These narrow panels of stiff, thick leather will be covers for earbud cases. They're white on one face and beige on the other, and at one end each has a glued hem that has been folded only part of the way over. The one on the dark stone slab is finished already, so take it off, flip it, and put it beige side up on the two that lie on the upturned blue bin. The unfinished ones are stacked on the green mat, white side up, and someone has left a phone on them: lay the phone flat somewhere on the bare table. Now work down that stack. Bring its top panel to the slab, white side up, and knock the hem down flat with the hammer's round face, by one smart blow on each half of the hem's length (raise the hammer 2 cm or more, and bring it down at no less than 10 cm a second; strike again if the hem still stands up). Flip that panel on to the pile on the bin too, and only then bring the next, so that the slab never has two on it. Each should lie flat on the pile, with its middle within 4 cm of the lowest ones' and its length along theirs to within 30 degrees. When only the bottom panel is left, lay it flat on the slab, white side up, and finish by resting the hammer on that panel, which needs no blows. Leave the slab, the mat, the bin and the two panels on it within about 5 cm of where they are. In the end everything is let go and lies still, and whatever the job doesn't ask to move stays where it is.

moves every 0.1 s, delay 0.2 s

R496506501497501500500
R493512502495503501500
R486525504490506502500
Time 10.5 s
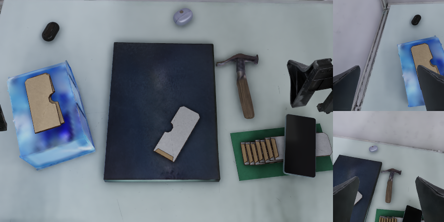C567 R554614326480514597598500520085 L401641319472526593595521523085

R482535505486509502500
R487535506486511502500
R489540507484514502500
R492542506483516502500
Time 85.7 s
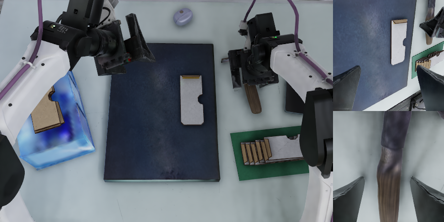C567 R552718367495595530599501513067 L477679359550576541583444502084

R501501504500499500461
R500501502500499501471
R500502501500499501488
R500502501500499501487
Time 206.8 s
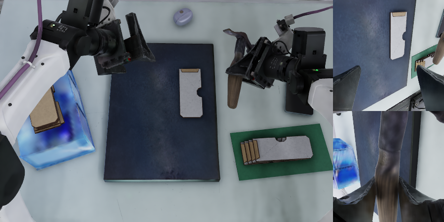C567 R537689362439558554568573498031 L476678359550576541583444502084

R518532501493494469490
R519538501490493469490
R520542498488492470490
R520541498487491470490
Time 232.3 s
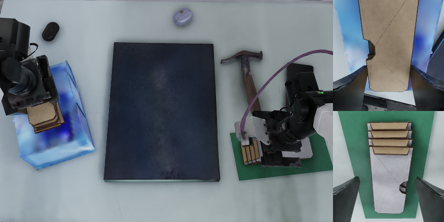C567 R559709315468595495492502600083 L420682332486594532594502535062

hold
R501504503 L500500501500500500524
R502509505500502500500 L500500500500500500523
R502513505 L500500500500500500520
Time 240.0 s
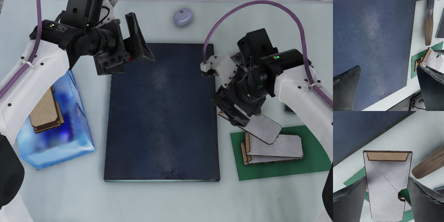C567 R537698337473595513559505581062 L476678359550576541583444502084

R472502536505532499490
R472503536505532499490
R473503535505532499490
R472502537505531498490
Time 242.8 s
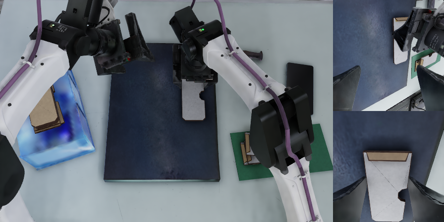C567 R512710364498596526600502501062 L476679359550576541583444502084

R498503505503500498490
R501503503
R502503502
R502502501
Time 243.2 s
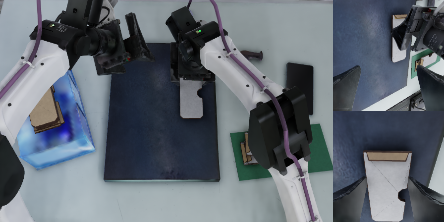C567 R511710366499595531600500501062 L476679359550576541583444502084

hold
hold
R500498500
R500498500
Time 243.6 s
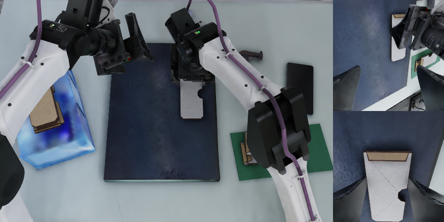C567 R511711366500595530600499501062 L476679359550576541583444502084

R500498500
R500498500
R500498500
R500498500
R500498500
R500498500500500501523
R500498500500500501523
R500498500500500501519
hold
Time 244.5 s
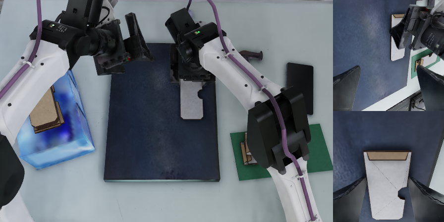C567 R511711366500595530600499501073 L476679359550576541583444502084

hold
hold
R499494500
R499488500
R506480500
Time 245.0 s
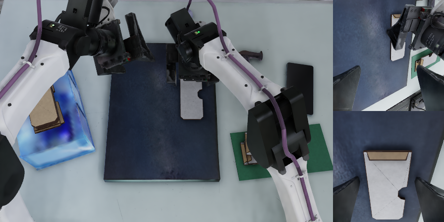C567 R511712366500595530600499501083 L476679359550576541583444502084

R513474500500499500500
R528478498500497500486
R541478499500496500486
R542479499501495500490
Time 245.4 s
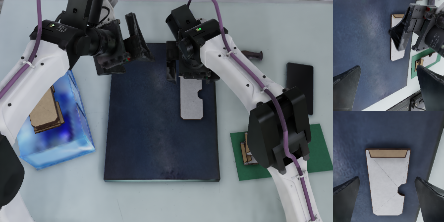C567 R512709366500595530600500501081 L476679359550576541583444502084

R543482502503494500500
R540489502503492501500
R542495500502491500500
R542496501502491501500
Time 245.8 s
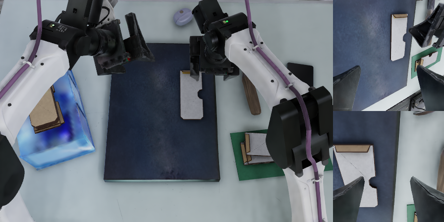C567 R526704366500596529600500501070 L476679359550576541583444502084

R541494504503491501500
R537493504503492501500
R528492504504492501500
R521495502503493501500
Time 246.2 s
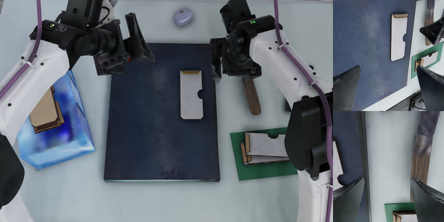C567 R539705366499596527600500506070 L476679359550576541583444502084

R516498500503493501500
R513500500502494501500
R511500500502494501500
R511498501503496500500
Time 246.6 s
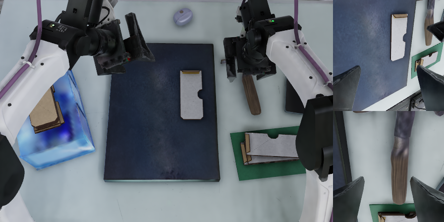C567 R547705366497596528600501509070 L476679359550576541583444502084

R511498501503496500500
R508499500503497500500
R505500500503497501500
R504501500503497501500
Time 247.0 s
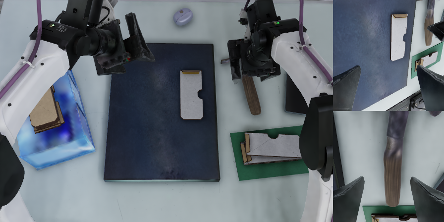C567 R550707366496596528599501511070 L476679359550576541583444502084

R502499500502497501500
R502496501503498501500
R501495501503498500500
R501495501503498500500
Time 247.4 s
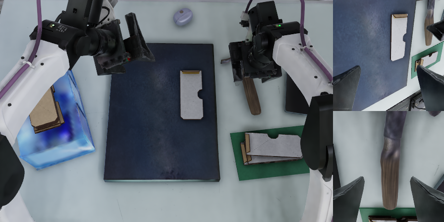C567 R551709366496596528599501512070 L476679359550576541583444502084

R502495500
R502495499
R501495499
R501495501
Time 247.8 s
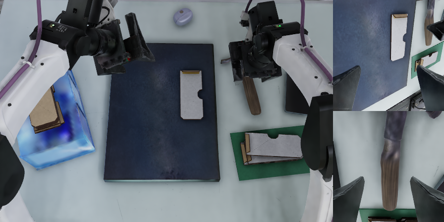C567 R551709366495596529599501513070 L476679359550576541583444502084

R500498502
hold
R500502499
R500502499
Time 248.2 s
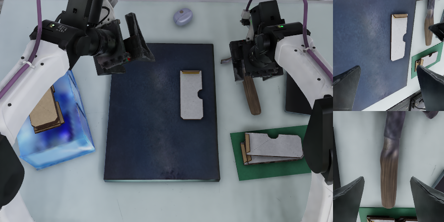C567 R551707366495595531599500514070 L476679359550576541583444502084

R500502499
R500502499
R500502499
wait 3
R501508501499501500500
R503515503499502501500
R502521504
R502525503
R500526502
R498525501
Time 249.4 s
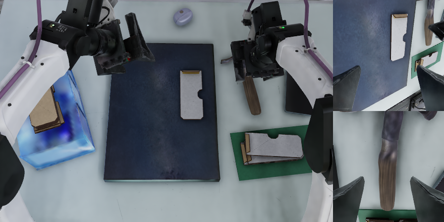C567 R552708367495595532599501514070 L476679359550576541583444502084

R498524501
R498523501
R498523501
R499524500
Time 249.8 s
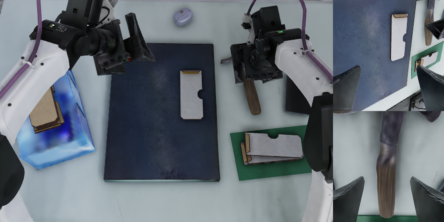C567 R552711367495595532599501513070 L476679359550576541583444503084

R499523500
R499519500
R499516500
R499514500
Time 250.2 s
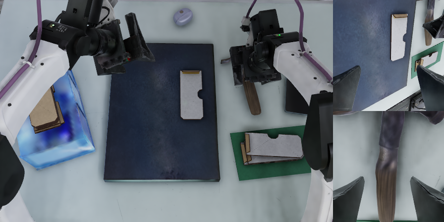C567 R552714367495595532599501513070 L476679359550576541583444503084

R499514499
R499514498497501500500
R499513498497501500500
R499508498
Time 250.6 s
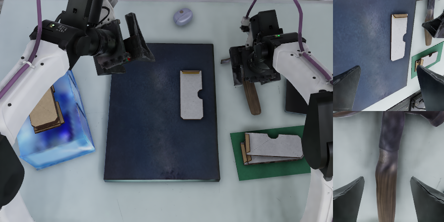C567 R552716368494595532599501513070 L476679359550576541583444503084

R499502500
hold
hold
R499501500500500500460
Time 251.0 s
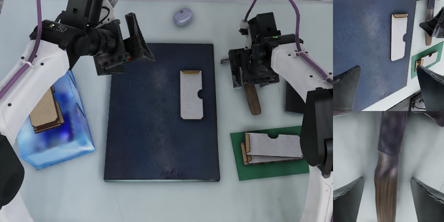C567 R552718367495595530599501513070 L476679359550576541583444503084

R499501500500500500460
R499501500500500500460
R499501499499500500486
R500501499499500500487
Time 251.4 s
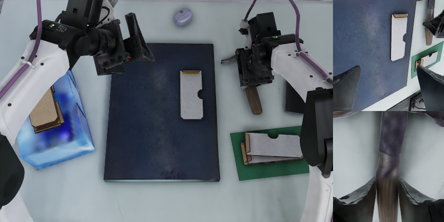C567 R552718367495595531599501513031 L476679359550576541583444503084

R500501499499501500487
R500501499499501500487
hold
R500496499
R501490499
R501477499500501501490
R501465498
R497456498503502506490
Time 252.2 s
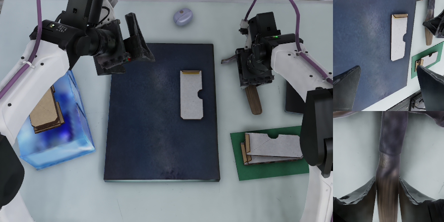C567 R552718367495595530599501513031 L476679359550576541583444503084

R493449500507504511490
R486444504513507518490
R482439504517509522490
R477437504519509525490
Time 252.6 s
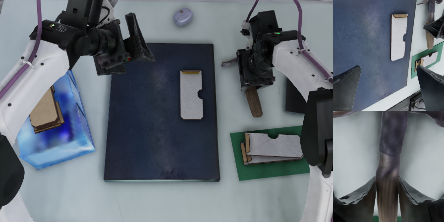C567 R551716364492597525599506510031 L476679359550576541583444503084

R473438508521509528490
R471441511521508529490
R471443511521507530490
R470444512520506531490
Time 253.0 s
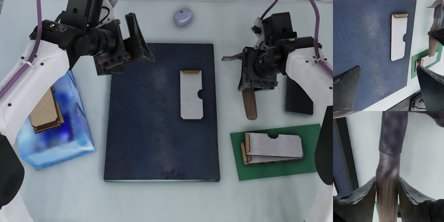C567 R547707360476592532597525499031 L476679359550576541583444503084

R469442512520504532490
R468440512520503533490
R467439511521501533490
R466440510520499533490
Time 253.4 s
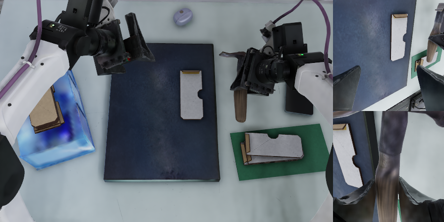C567 R541703357458582540587548492031 L476679359550576541583444503084

R466440509520497534490
R465440508519495534490
R466441506519493534490
R466442504519491534490
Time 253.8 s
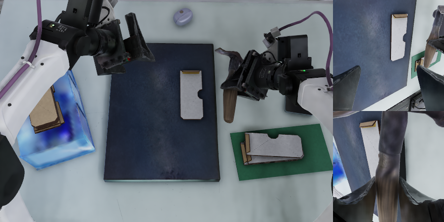C567 R533699356441567545570570489031 L476679359550576541583444503084

R465443502519489534490
R465448500517486533490
R464456497515484531490
R465464494513481529490
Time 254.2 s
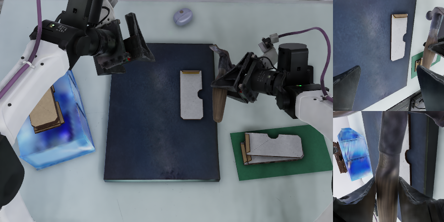C567 R525694355424546546547588491031 L476679359550576541583444503084

R465468489512480526490
R470467488514481521490
R475465488515482517490
R480465489515484514490
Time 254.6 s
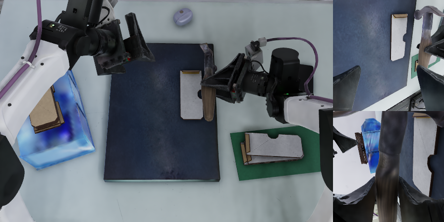C567 R517694355411526538525597492031 L476679359550576541583444503084

R483468490515485512490
R484471492514487510490
R485471493515488509490
R486472494514488509490
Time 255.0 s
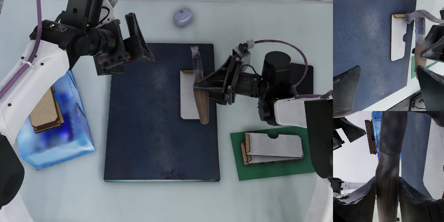C567 R512693353406515529514599493031 L476679359550576541583444503084

R486474494514488508490
R488474495514490507490
R490474496514492506490
R493474497514494505490
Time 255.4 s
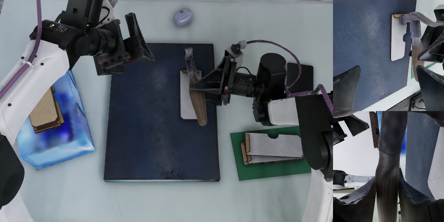C567 R509693351403509523508600494031 L476679359550576541583444503084

R494475498514495504490
R495475500515496503490
R496475500515496502490
R496477500514497502490
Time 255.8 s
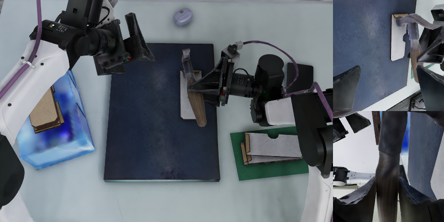C567 R508693350402506520505600494031 L476679359550576541583444503084

R497481500512498502490
R499485500509499501490
R500488500507500501490
R500490501505501500490
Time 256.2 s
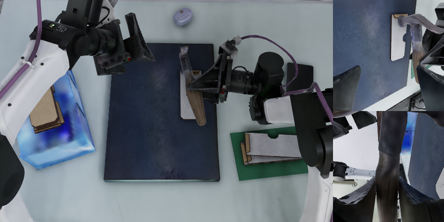C567 R507690350401503517503600501031 L476679359550576541583444503084

R500493501503501500490
R501497501
R500501501
R500504501
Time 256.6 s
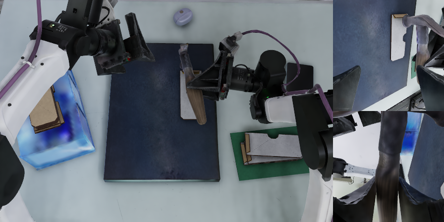C567 R507686350401501516503600507031 L476679359550576541583444503084

R500505502
R500504501
R500504501
R500504501
R500504501
R500503501
R500503501
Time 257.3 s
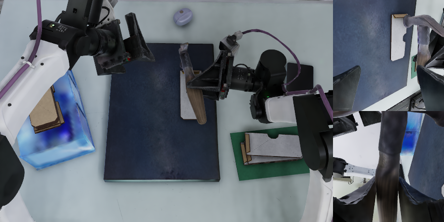C567 R507686350401502516503600508031 L476679359550576541583444503084

R500503501
R500502501
R500502500
R501517500
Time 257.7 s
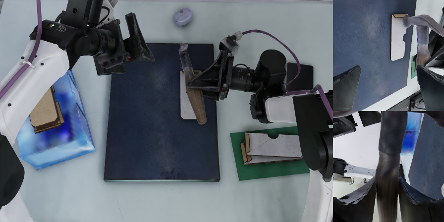C567 R507686350401502516503600507031 L476679359550576541583444503084

R501532500
R501533500
R501542500
R501541499
R501538500504500501490
R501512499
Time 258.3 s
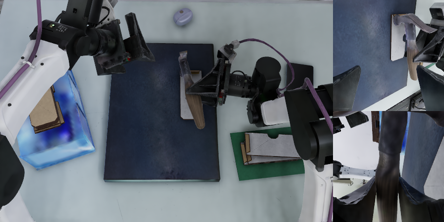C567 R507696350401503517503600505031 L476679359550576541583444503084

R501485497497500500490
R520466496493500499490
R538452496493500499490
R535459495497500500490
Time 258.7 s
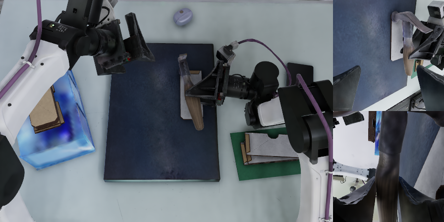C567 R506698351401501516503599510031 L476679359550576541583444503084

R527475496
R511512492497498499490
R500539487494496499490
R499540487494496499490
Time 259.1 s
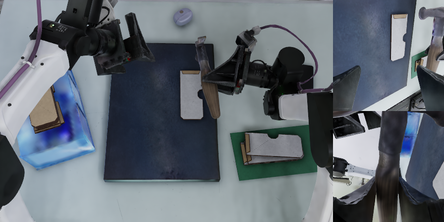C567 R516684354402500521503599512031 L476679359550576541583444503084

R499549489494497500490
R500549490497497500490
R500545491
R500512491
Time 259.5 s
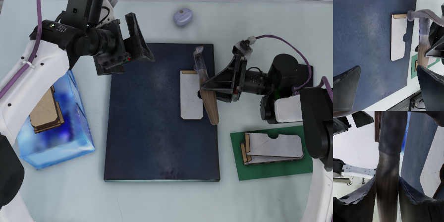C567 R516695353402502519503600506031 L476679359550576541583444503084

R500483492496498500490
R500465493493499500490
R500451493493499500490
R504459495497503498490
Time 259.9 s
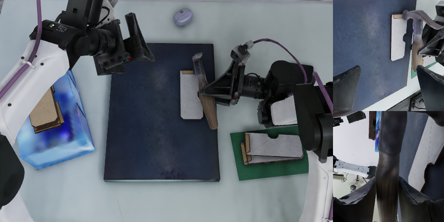C567 R516698352402501518503599510031 L476679359550576541583444503084

R507475497497506496490
R514495501497512492490
R521507505496518488490
R526510508498521484490
